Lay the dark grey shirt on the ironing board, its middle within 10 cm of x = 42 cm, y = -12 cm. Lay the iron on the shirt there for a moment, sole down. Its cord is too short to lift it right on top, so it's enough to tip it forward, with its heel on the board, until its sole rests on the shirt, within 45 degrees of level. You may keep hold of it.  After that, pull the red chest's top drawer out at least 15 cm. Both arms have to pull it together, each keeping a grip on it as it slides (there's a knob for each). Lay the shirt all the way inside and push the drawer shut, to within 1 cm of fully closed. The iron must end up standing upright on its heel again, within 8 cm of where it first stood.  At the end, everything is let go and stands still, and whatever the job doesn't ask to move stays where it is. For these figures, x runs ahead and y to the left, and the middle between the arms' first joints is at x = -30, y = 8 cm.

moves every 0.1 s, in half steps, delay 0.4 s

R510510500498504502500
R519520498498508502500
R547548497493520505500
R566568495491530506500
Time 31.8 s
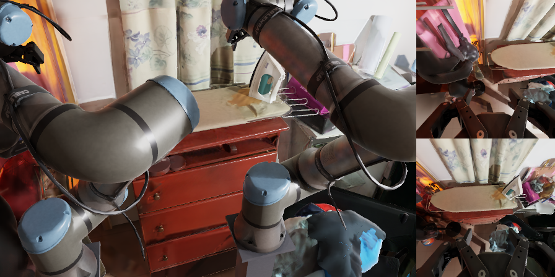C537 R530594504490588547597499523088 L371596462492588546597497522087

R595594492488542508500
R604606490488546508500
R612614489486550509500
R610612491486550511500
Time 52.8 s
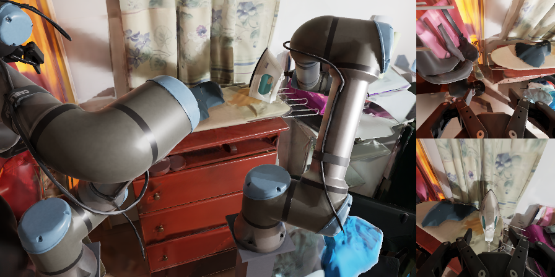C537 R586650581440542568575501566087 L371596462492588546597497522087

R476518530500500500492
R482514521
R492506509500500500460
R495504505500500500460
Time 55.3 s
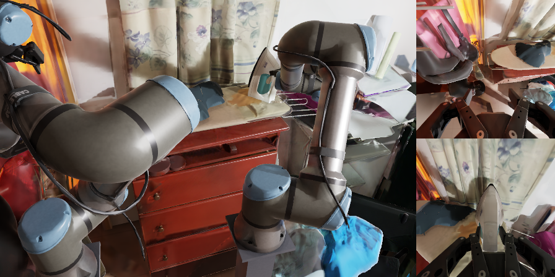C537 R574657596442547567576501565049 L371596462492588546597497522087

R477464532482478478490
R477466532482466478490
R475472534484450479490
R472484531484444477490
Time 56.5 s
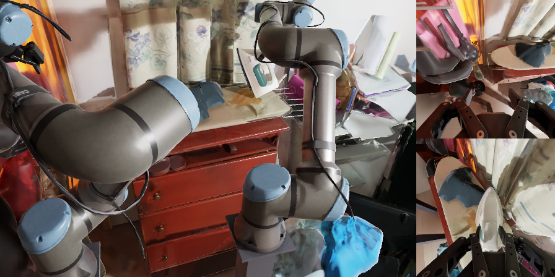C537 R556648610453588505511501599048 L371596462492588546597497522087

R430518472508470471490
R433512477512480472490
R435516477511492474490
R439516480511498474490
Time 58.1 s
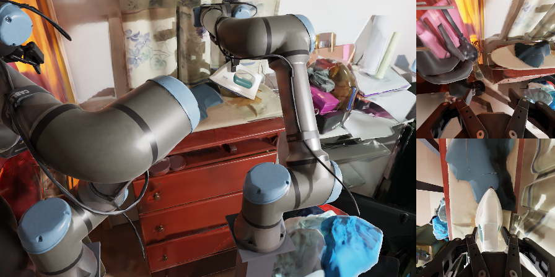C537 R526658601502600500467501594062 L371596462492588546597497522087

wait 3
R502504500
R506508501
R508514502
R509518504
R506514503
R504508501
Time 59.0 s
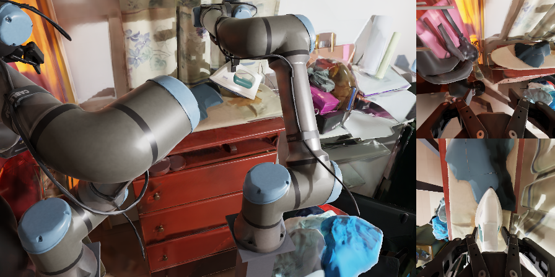C537 R526658601501600500467500594061 L371596462492588546597497522087

hold
hold
hold
hold
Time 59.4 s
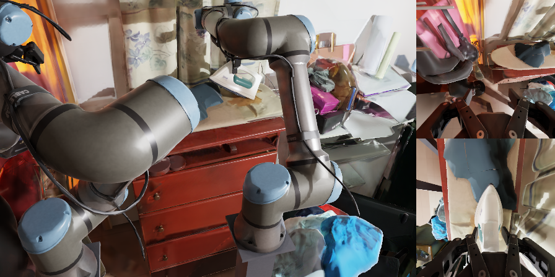C537 R527660601501600500467500594061 L371596462492588546597497522087

R500500500500500500460
R500500500500500500460
R500500500500500500460
R500500500500500500460
R500500500500500500460
R500500500500500500460
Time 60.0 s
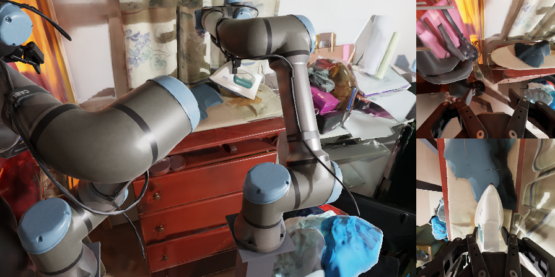C537 R527660601501600500467500594056 L371596462492588546597497522087

hold
hold
hold
hold
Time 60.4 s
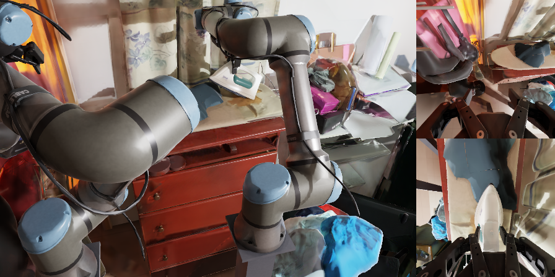C537 R527660601501600500467500594052 L371596462492588546597497522087

R502496500500502502490
R506492503499502506490
R513476507495506513490
R516464511494508521490
R522452514492514529490
R525448517494516533490
R533450521495528538490
R534458523497536538490
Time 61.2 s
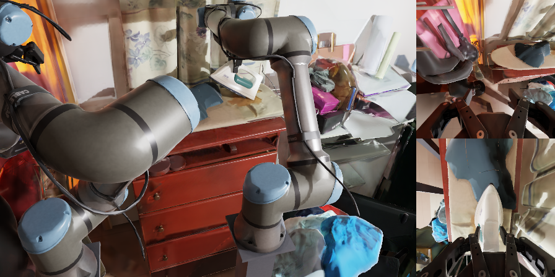C537 R529657602494600497470501595052 L371596462492588546597497522087

R540472524498550540490
R541478528500558541490
R547486530502564541490
R547484532506564540490
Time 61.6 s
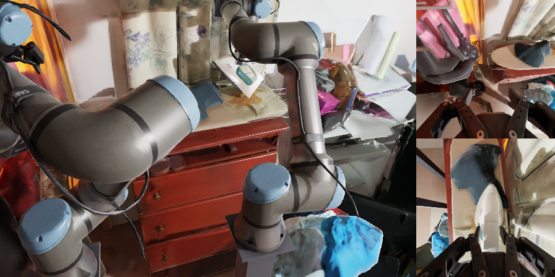C537 R534650605475597496482499598052 L371596462492588546597497522087

R548490524511562537490
R549494520512558533490
R547496501512548523490
R545498488509538516490
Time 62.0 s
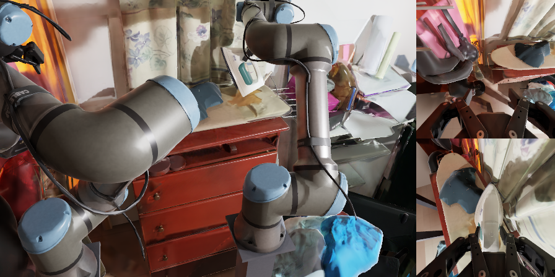C537 R542648610452587510519500598052 L371596462492588546597497522087

R542498472508528512490
R543498470506522509490
R541498467507512507490
R539498467507506507490
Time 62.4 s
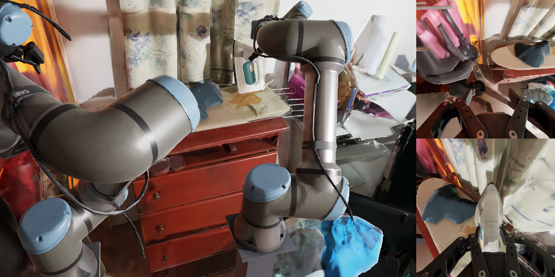C537 R552649612444576533552500586051 L371596462492588546597497522087

R539498467508500510490
R539498467510500510490
R539500469515500515490
R537500468519500520490
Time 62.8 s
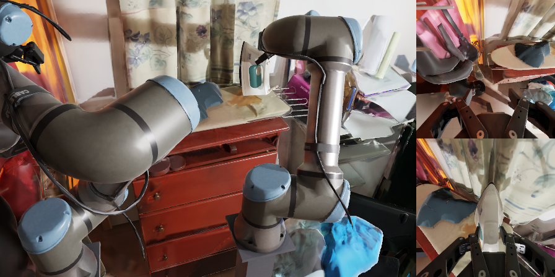C537 R561651605445571543562501578051 L371596462492588546597497522087

R534502470520500524490
R532510472520500524490
R530512473520500524490
R527512475518500522490
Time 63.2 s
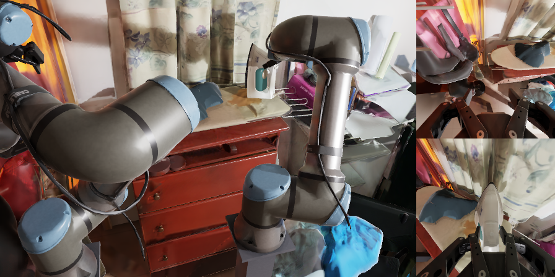C537 R568652599439562549562500578051 L371596462492588546597497522087

R517506485511500514490
R509502494507500507490
hold
hold
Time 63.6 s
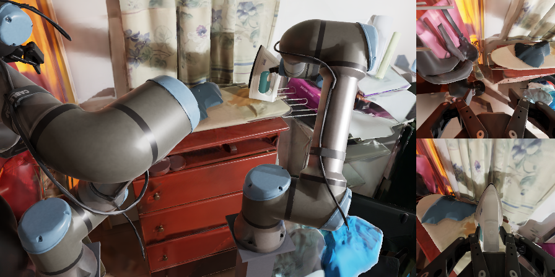C537 R574655594431546555562500578051 L371596462492588546597497522087

R498496500
R498496500
R498496500
hold
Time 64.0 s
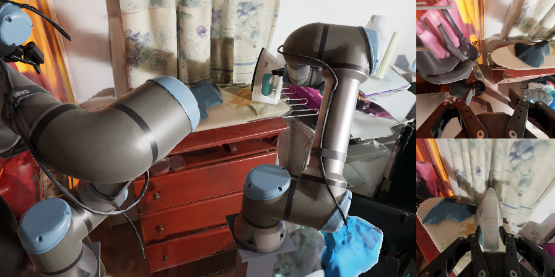C537 R575655593429543557563500578051 L371596462492588546597497522087

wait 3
R500498500500500500528
R500498500500500500528
R500498500500500500528
R502502500500500500521
R502502500498500500509
hold
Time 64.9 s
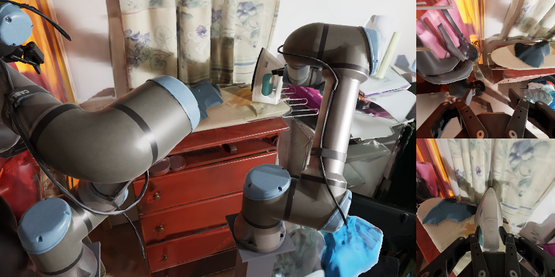C537 R575655593429542557562500578054 L371596462492588546597497522087

hold
hold
hold
hold
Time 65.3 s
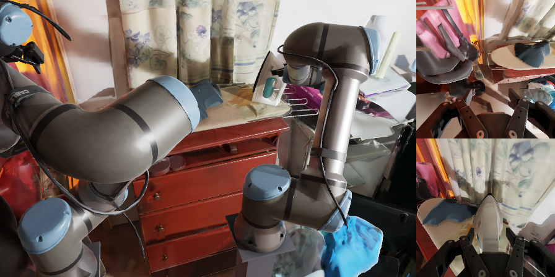C537 R575655593429542556562500578079 L371596462492588546597497522087

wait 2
L506512501
L514524503502500498500
R514492489 L534558505505498497500
R527484477498500498500 L547580507507496497500
R548476452495504495500 L565612511507496495500
R559478436493508493500 L571624512509496496500
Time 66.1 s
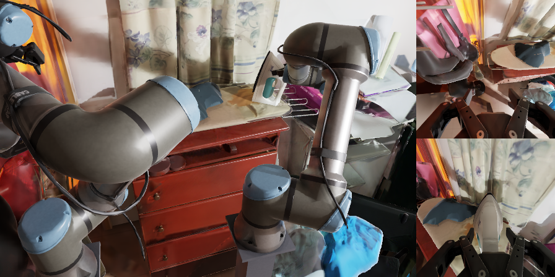C537 R575655593429543556562500578079 L371597462492588546597497522087

R571494410490520488500 L577636513509496494500
R570508393487528485500 L577634513509494494500
R543542386484532487500 L577634511509494494500
R515566389486528489500 L577634511509494496500
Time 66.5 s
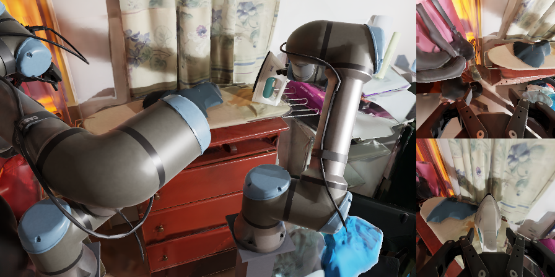C537 R581652588431545556563500577079 L380613464493587549597494524087

R482596395485524491500 L577636511509496496500
R469604398485522493500 L577636513509496494500
R460612401487520493500 L577638511509496494500
R462612401487520493500 L577636511509494494500
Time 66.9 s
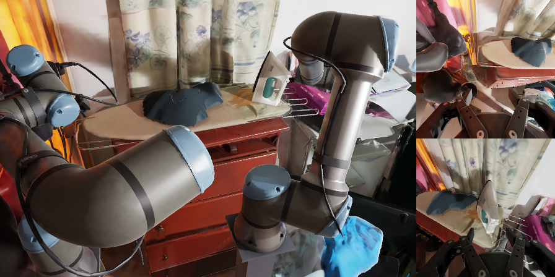C537 R592655569445555563575500566079 L394638466495584554596489527087

R461614407487518493500 L573634512507496495500
R474574444491512496500 L547588507503496496500
R474578446493512497500 L541582508503498496500
R486546467496508499500 L527552505
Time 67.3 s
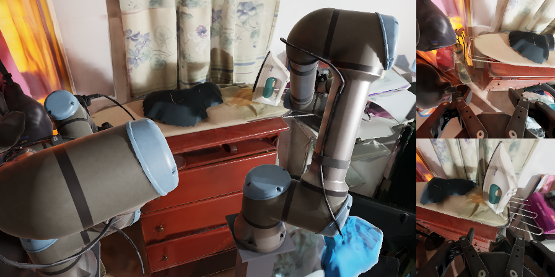C537 R587674550457563565584501554079 L408663468496580560595484528087

R473582452492510498500 L543590510503498496500
R486548479494506499500 L527558509
R473586460493510497500 L542598512503498496500
R472600466493510497500 L542608523505498497494
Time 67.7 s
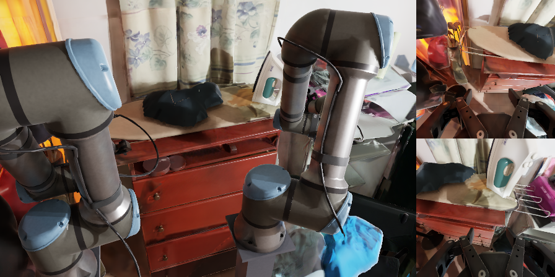C537 R582689538465568564588501547079 L418680470496578562594481529087

R459638457491512496500 L557648530503498496494
R461642478493510497493 L548646536500498498489
R460646486494508497493 L545644539500498498494
R462650499494508497490 L539646542500500500490
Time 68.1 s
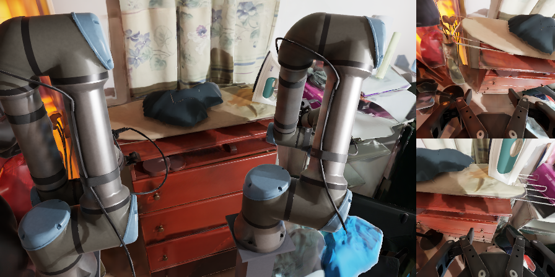C537 R577704531471571564591501541079 L426698473497576565593479530087

R461650503494508497500 L538644544500500500494
R467636504494506499494 L533630541500500500490
R469622502496504499500 L532616537500500500494
R479582502 L520582522500500500495
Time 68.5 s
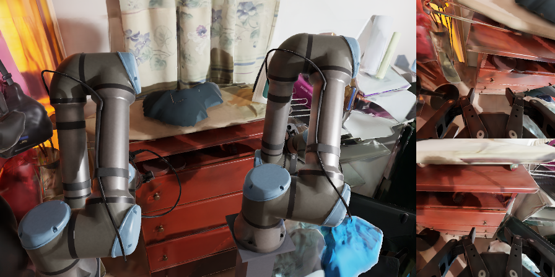C537 R571727529476574563593501536072 L433721480497576565593477531076

R484556501498502500500 L513554515
R494522499 L505522505
R496512497 L504510503
hold
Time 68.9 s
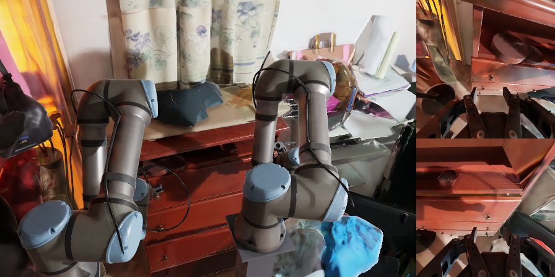C537 R565753530479576561595500532066 L440746488497575566593478530065

hold
hold
hold
R499510506 L503510507
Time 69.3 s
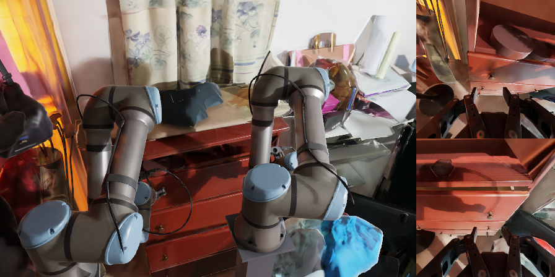C537 R564756530479577561595500532066 L441749489497575566593477530065

R497518514 L503518515
R495542534 L509540538
R493558547 L512556553
R489566555498500500492 L511564561500500500492
R488562549498500500492 L506560554498500500492
R488554540500500500488 L501552545498500500488
R489550537500500500495 L500546541500500500495
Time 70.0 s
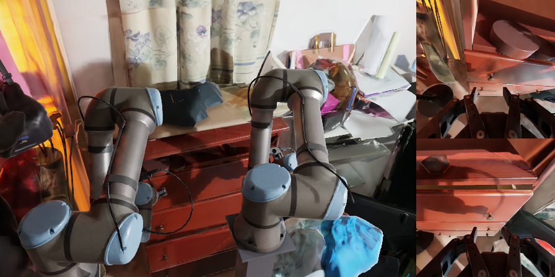C537 R564760534479576561595500532066 L441754493497576565593477530065

R489534524500500500495 L499534528500500500495
R493524517 L498524520
R497510506500500500460 L498510508500500500460
R498506502500500500460 L499504504500500500460
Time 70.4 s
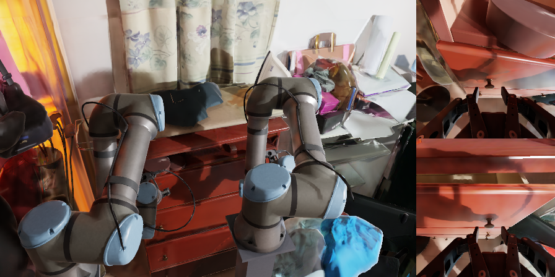C537 R562771543479577561595500532056 L443764503497576565593478530055

R498502498498500500460 L500500500500500500460
R498502500498500500464 L500498500500500500463
R498500500498500500471 L500498500500500500471
R498500500500500500471 L500498500500500500471
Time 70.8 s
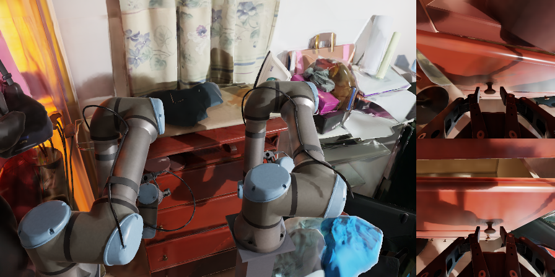C537 R561775546480576561595500532044 L443768506497576565592477531044

R498500500500500500471 L500498500500500500471
hold
hold
hold
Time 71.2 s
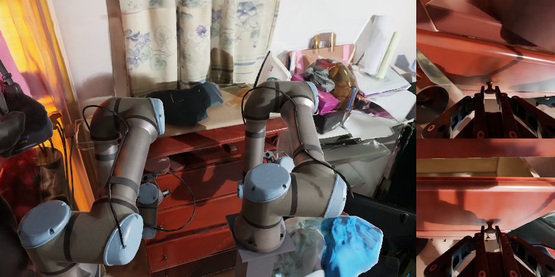C537 R561775546480577561595500531029 L443768506497576565592477531029

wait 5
R501500496 L501498496
R502500492 L502498492
R506500479 L506498481
R508500471 L507498473
R513500456 L512498458
R516500448 L516498450
R518500436 L518498438
R519500434 L521498435
R522500431 L522498431
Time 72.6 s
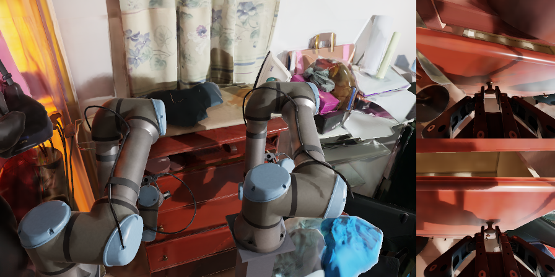C537 R562775542480577561595500531029 L444768502497576565592477531029

R522500431 L522498431
R520500430 L522498431
R520500430 L520498430
R520500430 L520498430
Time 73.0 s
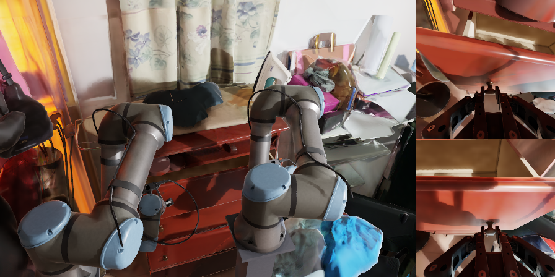C537 R566775531480577561595500531029 L448768491497576565593477531029

R520500430 L520498430
R520500430 L520498430
R520500430 L520496430
R520500430 L520496430
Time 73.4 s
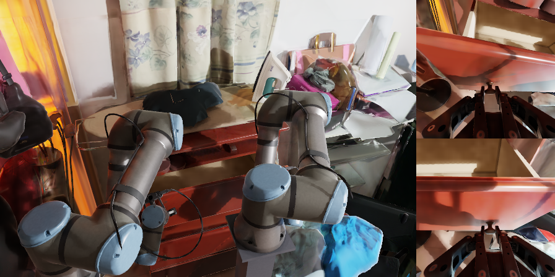C537 R570775518480577561595500531029 L452768479497576565593477531029

R520500430 L520496430
R520500430 L520496430
R520500430 L520496430
R520500430 L520496430
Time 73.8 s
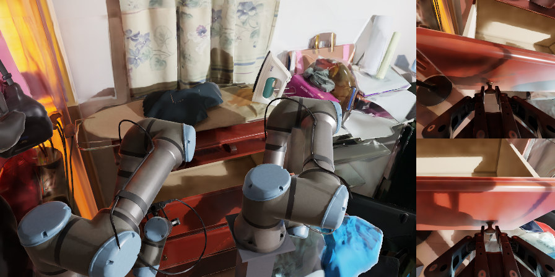C537 R574775505480577561595500531029 L456768466497576565593477530029

R520500430 L517496432
R517500436 L517496436
R516500440 L516496440
R512500451 L512496451
